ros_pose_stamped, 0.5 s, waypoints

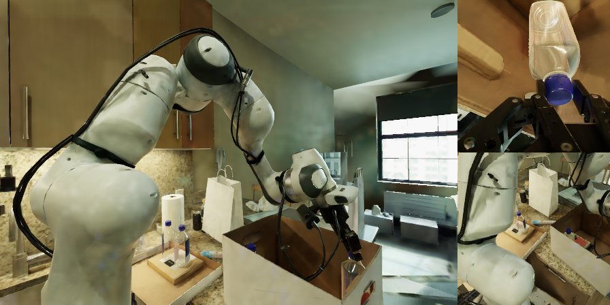R 570 -320 236, 18 -36 -91, 88 47 -1, 31. Camera -105 -348 547, 81 59 0, 59 -81 -2
pose: {position: {x: 0.5703, y: -0.3203, z: 0.2360}, orientation: {x: 0.500, y: 0.841, z: -0.111, w: 0.175}}
gripper: {position: 0.0306}

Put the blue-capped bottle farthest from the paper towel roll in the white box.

pose: {position: {x: 0.5823, y: -0.3311, z: 0.1990}, orientation: {x: 0.491, y: 0.843, z: -0.111, w: 0.187}}
gripper: {position: 0.0000}
